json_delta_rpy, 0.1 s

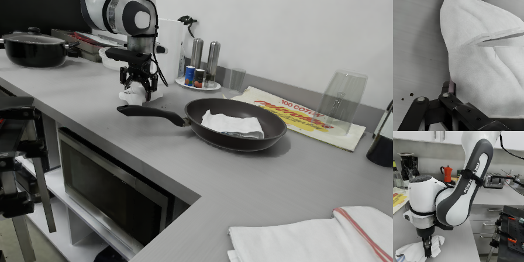R 492 320 17, -2 1 -100, -72 69 2, 77. Camera 314 -510 312, 42 80 -43, 91 -40 14

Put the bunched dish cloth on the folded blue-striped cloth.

{"arm": {"position": {"x": 0.4, "y": 0.2, "z": 1.7}, "grip": 0.40}}
